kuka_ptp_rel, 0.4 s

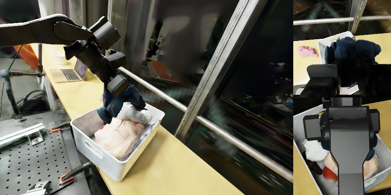R joints -5 111 128 -63 -4 -4, 496 -31 330, 70 1 -72, 2 -100 0, 14. Camera 292 -401 545, 61 63 -48, 78 -58 22

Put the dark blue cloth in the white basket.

PTP_REL {A1 -0.79, A2 4.93, A3 -4.22, A4 -3.38, A5 0.12, A6 -0.57}
GRIP(0.0)
